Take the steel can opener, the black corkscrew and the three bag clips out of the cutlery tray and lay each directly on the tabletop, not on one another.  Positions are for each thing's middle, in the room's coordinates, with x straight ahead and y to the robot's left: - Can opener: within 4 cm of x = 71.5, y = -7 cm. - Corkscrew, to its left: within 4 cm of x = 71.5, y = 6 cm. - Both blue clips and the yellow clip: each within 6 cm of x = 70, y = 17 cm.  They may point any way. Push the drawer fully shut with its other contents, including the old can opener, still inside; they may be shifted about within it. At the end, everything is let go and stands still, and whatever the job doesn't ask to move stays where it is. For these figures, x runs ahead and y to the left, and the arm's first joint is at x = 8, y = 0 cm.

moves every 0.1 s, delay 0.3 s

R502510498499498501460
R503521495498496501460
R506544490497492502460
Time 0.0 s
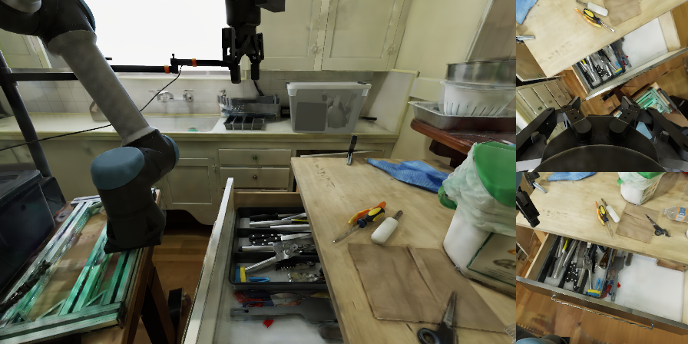C528 R493513391504600500455502411085

R509564486495488503490
R511584482493484504460
R513597479492482505470
R514605477491480505483
R514610477491479505483
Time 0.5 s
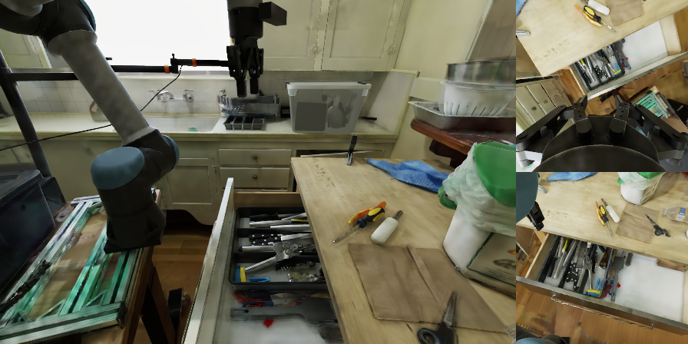C528 R495521389503600498460499408051

R514612477491479505495
R513613477491479505500
R511614479491481504500
R510614480491482503500
R507615484493485503500
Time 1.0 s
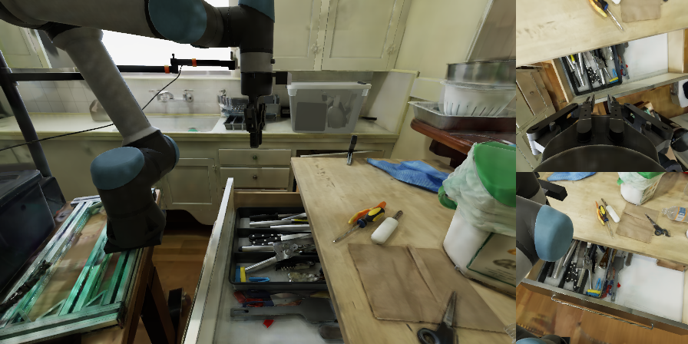C528 R500551382500599489480489403028

R504615487494488502500
R501611492496492502500
R498606495498495501500
R496587498499497501500
R495570500
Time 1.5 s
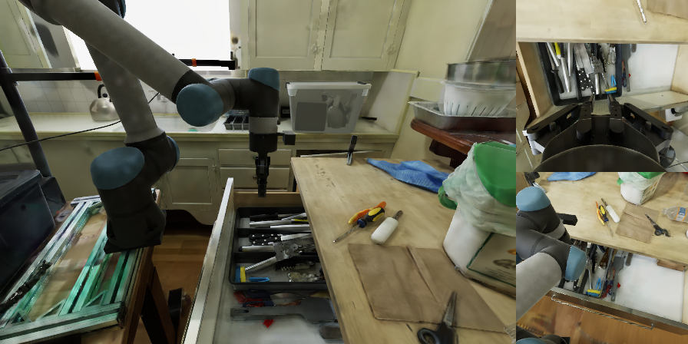C528 R505585376500598481497481402028

R495547500
R496529500
R496516500
R497509500
R497505500
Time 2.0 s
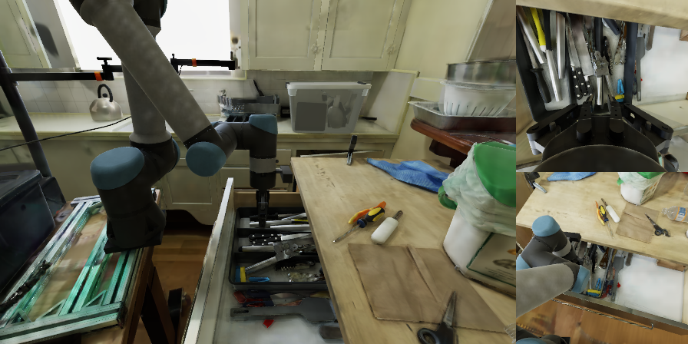C528 R505609375501598479500479402028

R497503500
R497502500
R498501500
hold
hold
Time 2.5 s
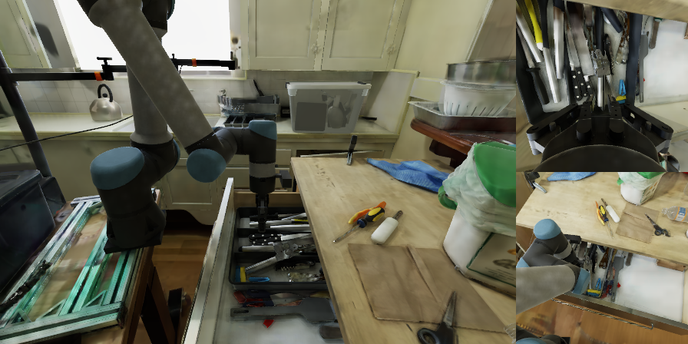C528 R504612375501598479501479402028

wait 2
R503510498
R507521496500499500500
R511534494500498500500
R514543492
R513543493500497500500
R511540494
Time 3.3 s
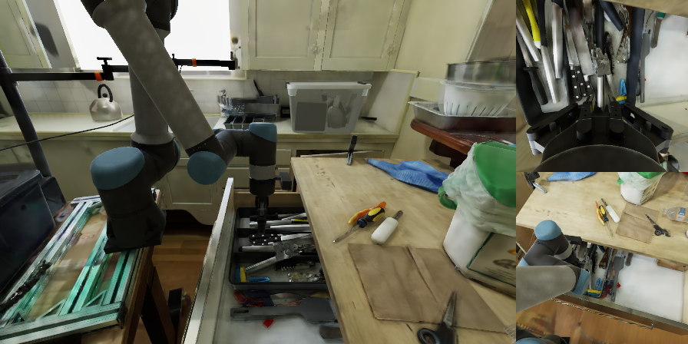C528 R504615375500598479501479402028

R508535495
R505531496
R504522497
R503514498
R502508499500500499472
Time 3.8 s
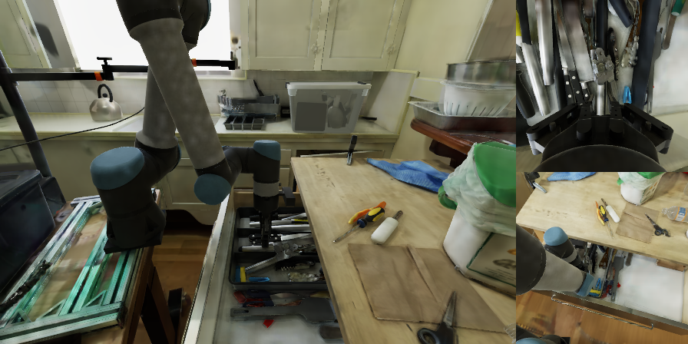C528 R507627373500598479504479402028

R502504500500500499472
R502502500500500499472
hold
R501500500500500500484
R500500500500500500483
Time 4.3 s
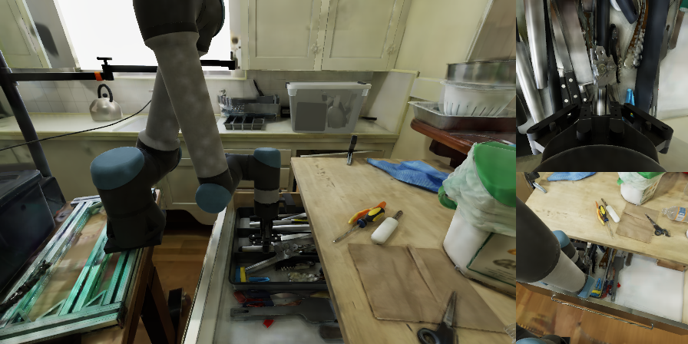C528 R508631372500598479504479402022

R499500500500500500483
hold
R499491500495500500490
R498482500489500499490
R496468500486500498490
R496455500484500496490
R494435500486501495490
R491419500488501494490
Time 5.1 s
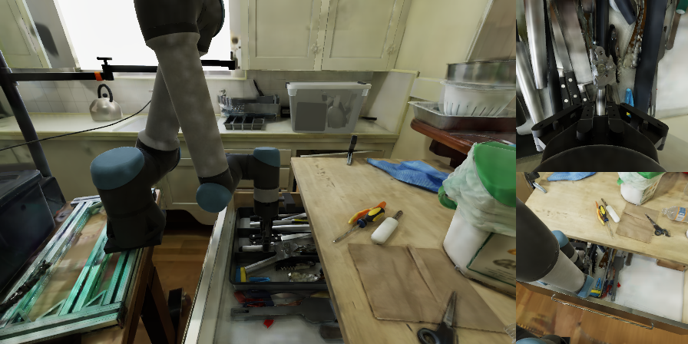C528 R508630372501597476504476403017

R489405500491501495490
R488395501492500495490
R488390503494500496490
R490387504494500496490
R503399509495500496490
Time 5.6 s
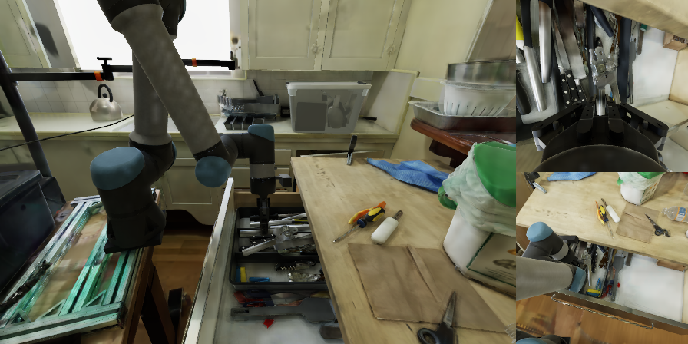C528 R506611372505593463502463407017

R517411513495500496490
R542437522495500496490
R564459528495499496490
R582479534495499497490
R594493538495498497490
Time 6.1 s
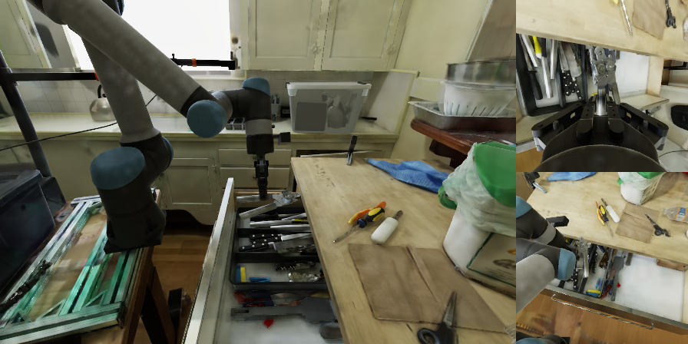C528 R506581374508590457500457410017

R600502540495498497490
R603506541495498497490
R604509541495498497490
R605510541496499497490
R596513538496499497490
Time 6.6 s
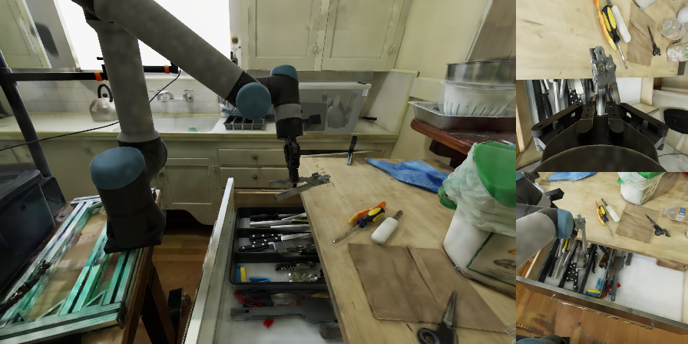C528 R530575383512588453500453412017

R587516535496499498490
R563523526497499498490
R542529518
R524530511
R512528506
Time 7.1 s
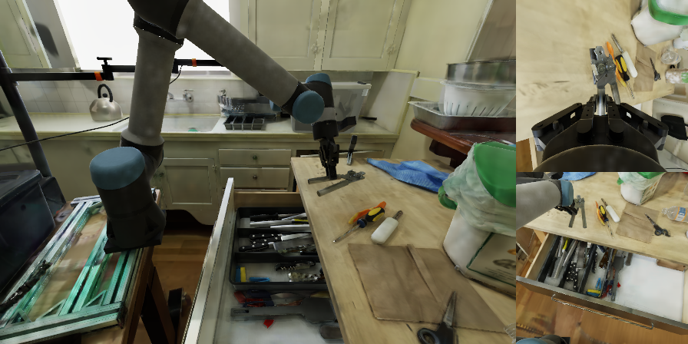C528 R560579395514585449500449414017

R506519504
R503511503
R501505502
R500501501
hold
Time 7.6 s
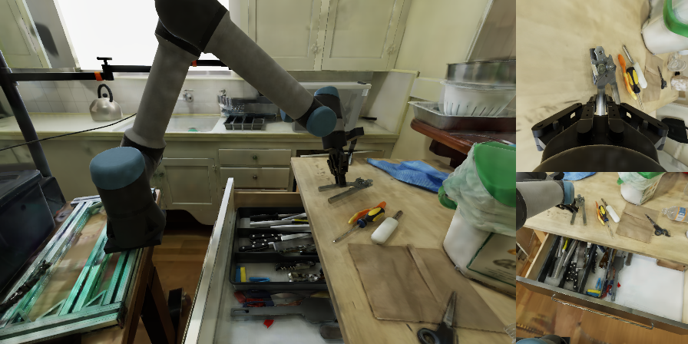C528 R568588398515584448500448415017

hold
hold
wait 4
R500499500500500500515
R500499500500500500515
R500489500500500500515
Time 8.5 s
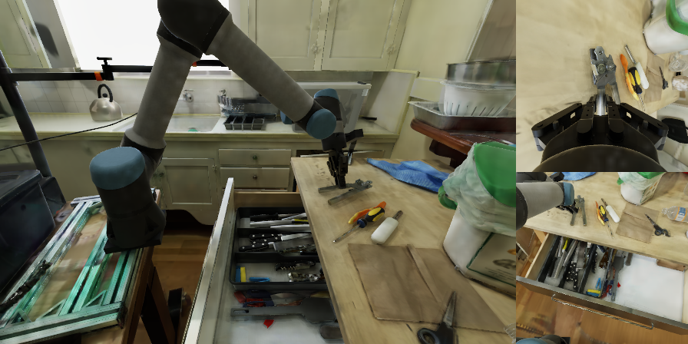C528 R568589398516584448500448415017

R500479500500500500515
R494468497503500500509
R488460493505500500500
R469467482512499501500
R450477471519498502500
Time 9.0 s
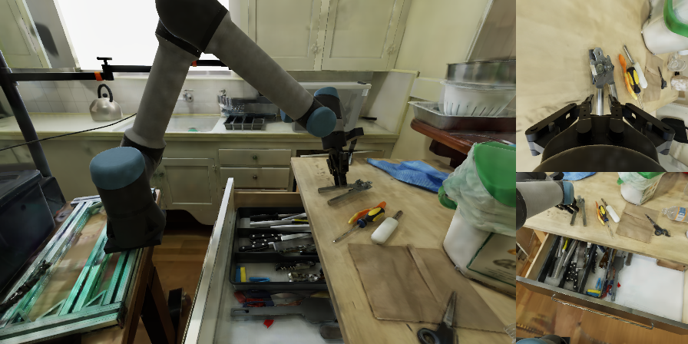C528 R568587398515584448500448415031

R432490460525497503500
R420499453530497503500
R413506449533497502500
R409511448534497502500
R411521446534497502500
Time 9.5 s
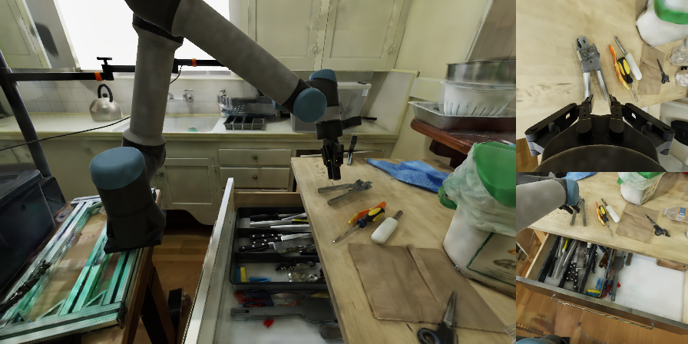C528 R557578392514591461502460408032

R415530445533497501500
R432541450527497501500
R449550455521498500500
R468550465514499500500
R483549473508499499500
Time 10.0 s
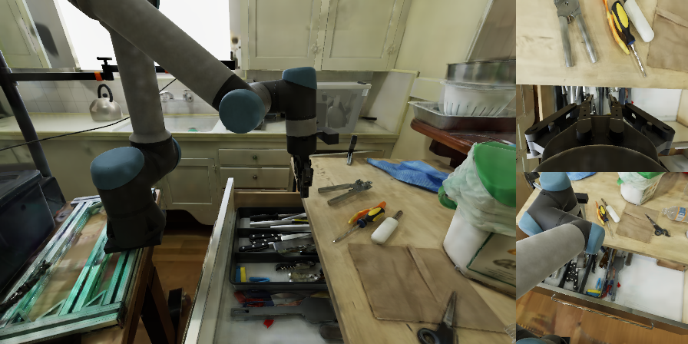C528 R530582375512599494506494400032

R493558476504500500500
R499567477
R500577482
R499584486
R497575491
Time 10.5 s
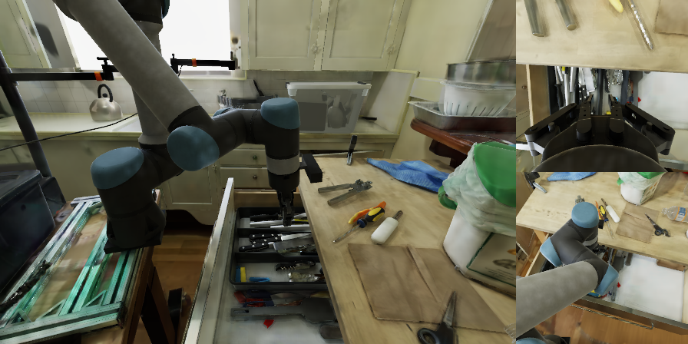C528 R521597364512599508507508401032

R496564496
R497544498
R497528500
R498516500
R499509500
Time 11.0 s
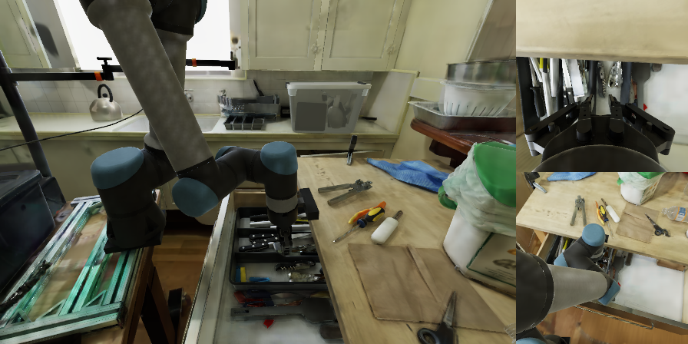C528 R521619360512599509507508401032

R499505500
R499504500
R499503500
hold
hold
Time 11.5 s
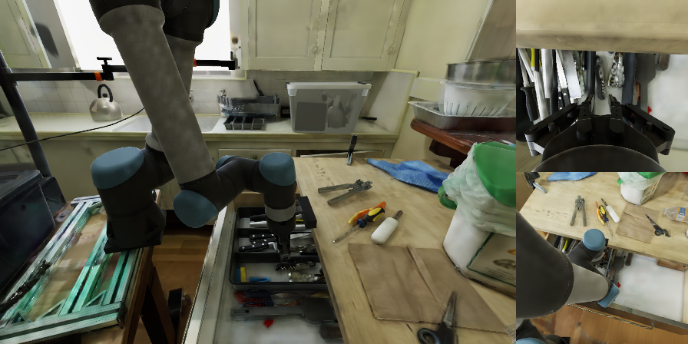C528 R520624360511599509507508401032

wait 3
R500507501500499499500
R500515501
R500523501500498498500
R499529502
R499530501
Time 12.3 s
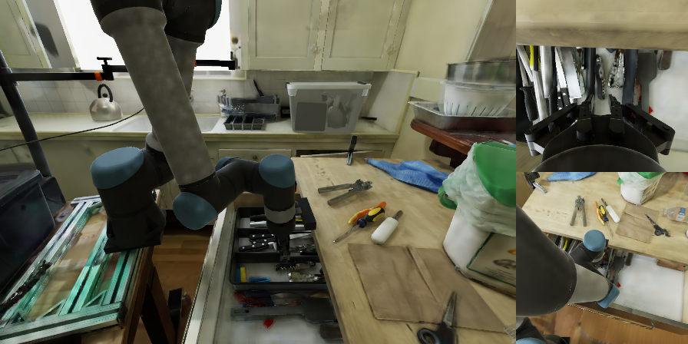C528 R520625360511599509507508401032

R498529501
R498526501
R498524501
R499517501
R499512501
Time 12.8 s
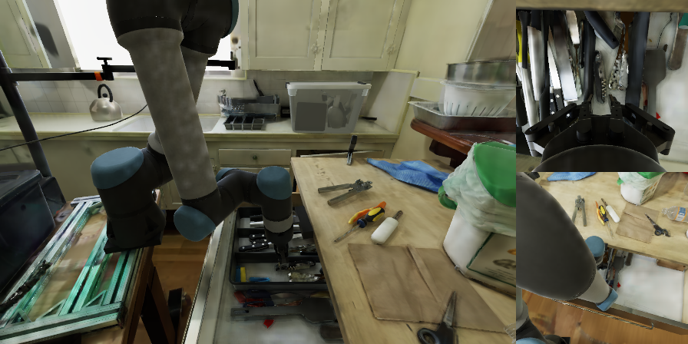C528 R520633360513599509509508401032

R500507500
R500504500
R500502500500500500469
R500501500500500500469
R500500500500500500469
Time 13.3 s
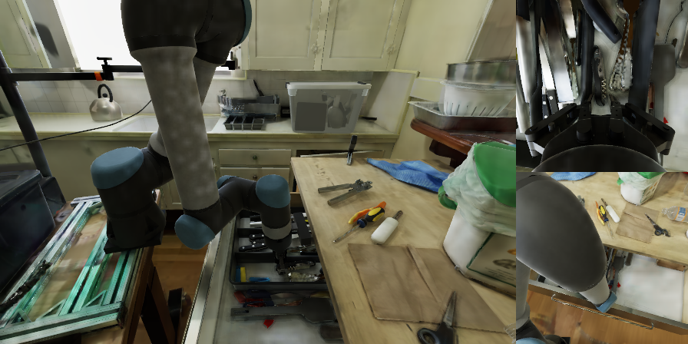C528 R519638360513599509509508401032

hold
R500500500500500500478
R500500500500500500478
R497490500500500500478
R494480500
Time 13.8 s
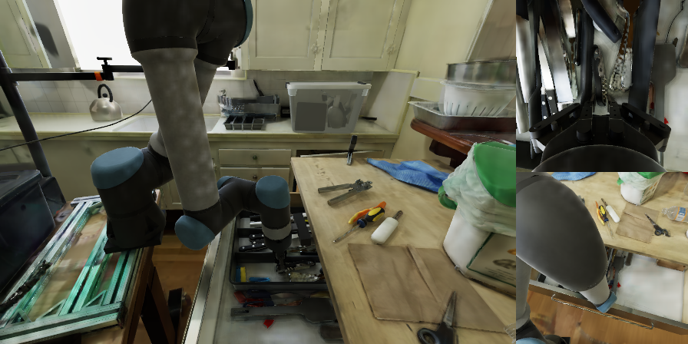C528 R519638360513599509509508401022

R487466500
R481455500
R470439500
R461426501
R463411503
R466401505
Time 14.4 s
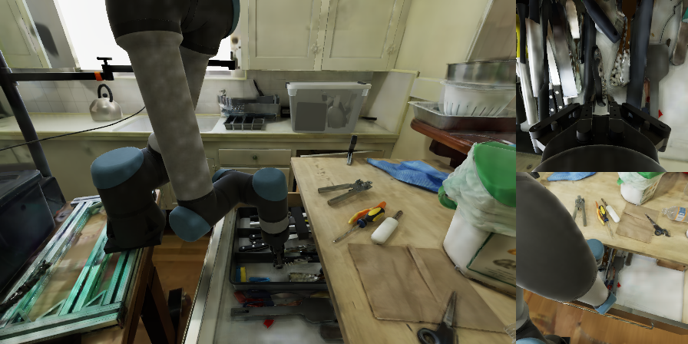C528 R517631360513599510509509401022

R478395510
R488391515
R506402529
R520413541
R537438559
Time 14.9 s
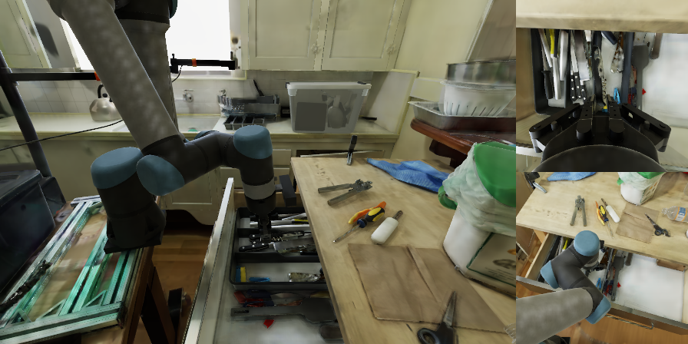C528 R507605361512599510509509401022

R550459572
R559476582
R565488588
R568495591
R570499592
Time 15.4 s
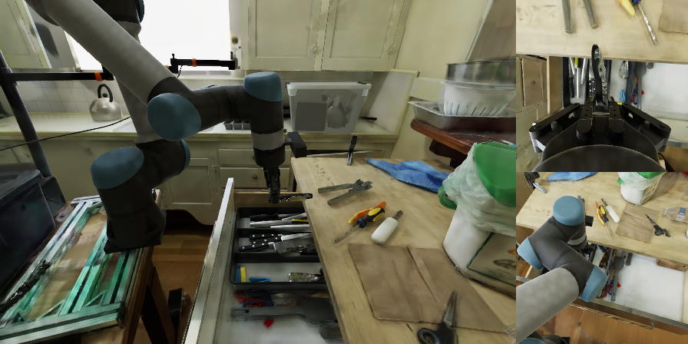C528 R514583375512599510509509401022

R570500593
R570501593
R564505586
R558508578
R543518558
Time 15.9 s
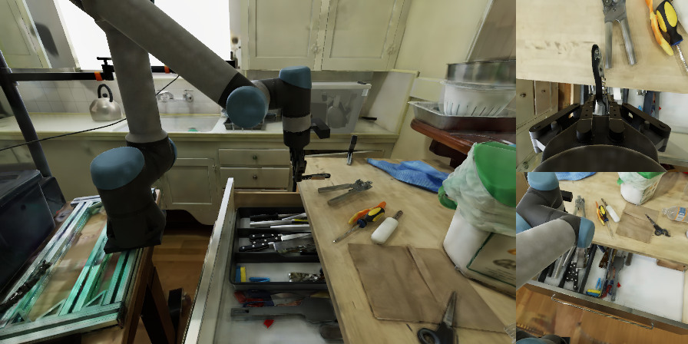C528 R534581401512599510509509401022

R529526539
R518529523
R510529512
R505521506
R503513503
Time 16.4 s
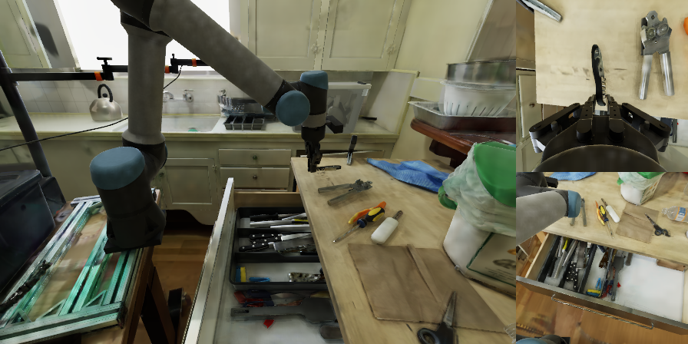C528 R549585422512599510509508401022

R501507502
R501503501
hold
hold
hold
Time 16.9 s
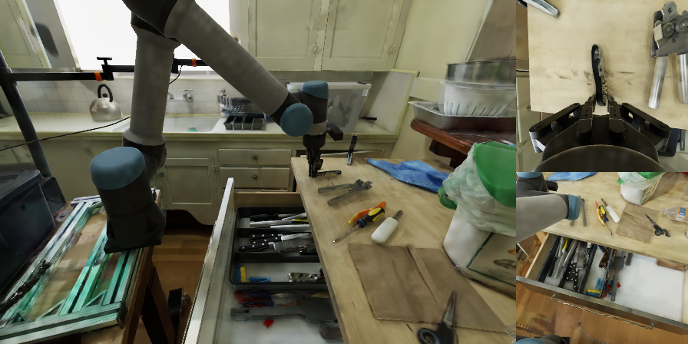C528 R551591424513599510509509401022

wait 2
R500500500500500500514
R500499500500500500511
R500489500500500500511
R500479500500500500511
R496467494500500500506
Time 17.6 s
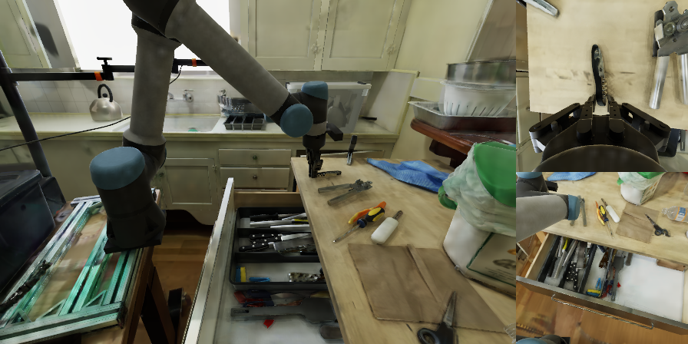C528 R551591424513599509509508401022

R492458488499500500500
R479463468496499501494
R467470450493499502494
R454481432490498503494
R445490420488498504490
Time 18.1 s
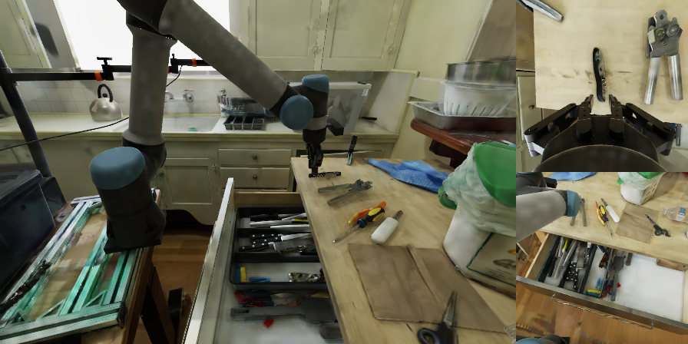C528 R550586423512599509509508401033

R440496413487498505500
R437500410486497505500
R436505408486497505500
R436508407487497505500
R440518407488497505500
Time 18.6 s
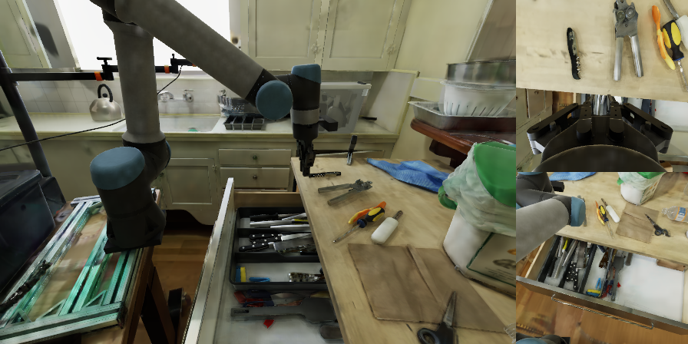C528 R537580403509600499510498401025

R444527408489497504500
R454544413491498503500
R463557419493498502500
R473572428496499502500
R480583436
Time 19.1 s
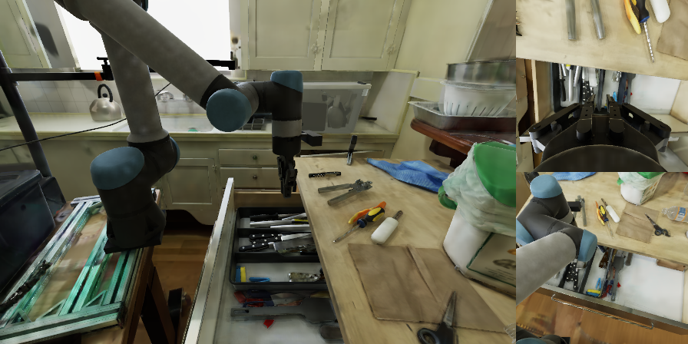C528 R520584375504599486514485402023

R485587452
R488589466
R490575480
R492562490
R494542496
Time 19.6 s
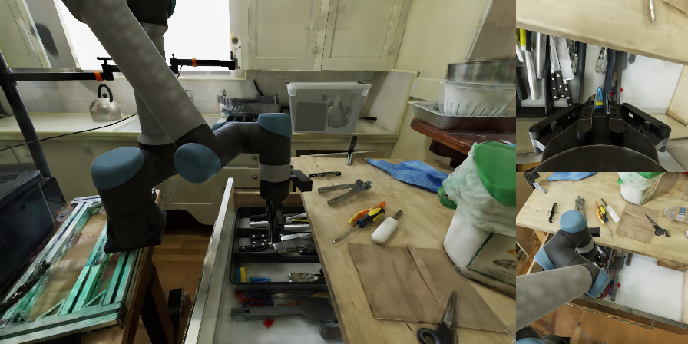C528 R512606354503598481515481403023

R496526498
R497514499
R498507500
R499503500
hold
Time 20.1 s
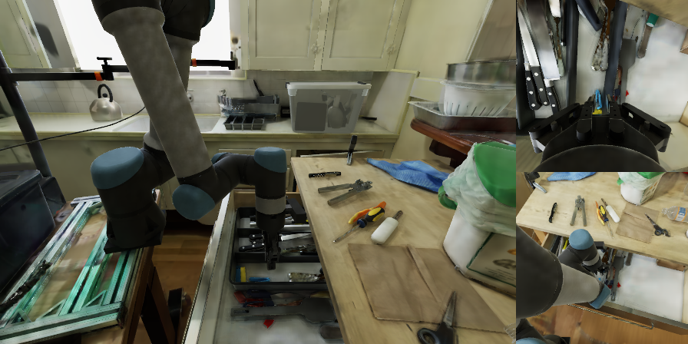C528 R510623350503598481515481403023

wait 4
R503506498501501500500
R506513497502502500500
R504522498
R501528500
R499530501
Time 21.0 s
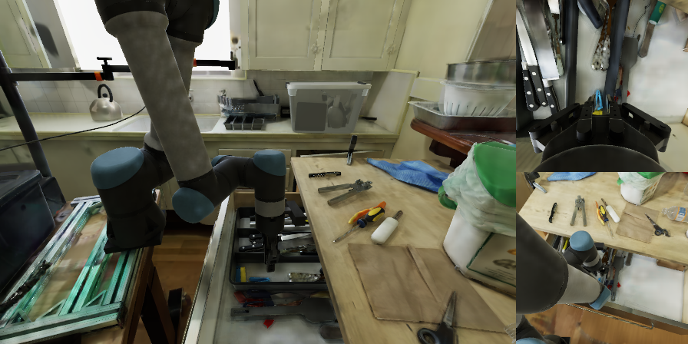C528 R510625350502598482515482403023

R498529502
R497527502
R498525502
R498518501
R499512501
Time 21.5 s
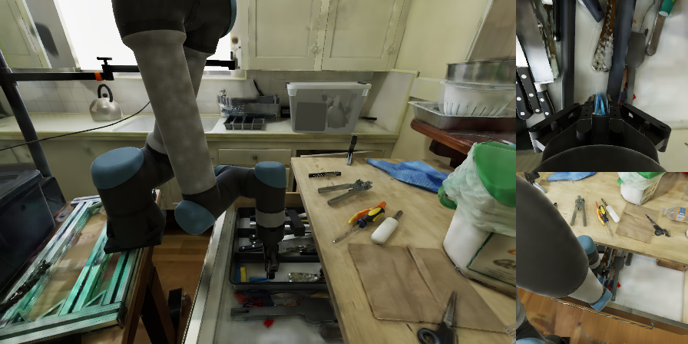C528 R510632350502599483514483402023

R500507500
R500504500
R500502500499501500477
R500501500499501500477
R500500500499501500477
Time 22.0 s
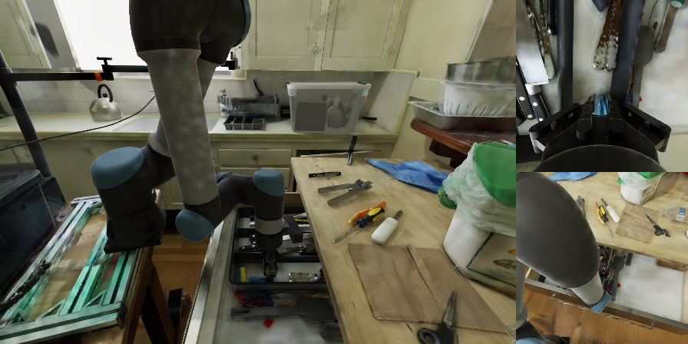C528 R510637351502599483514483402023

hold
R501500500500500500488
R501500500500500500487
R501500500500500500487
hold
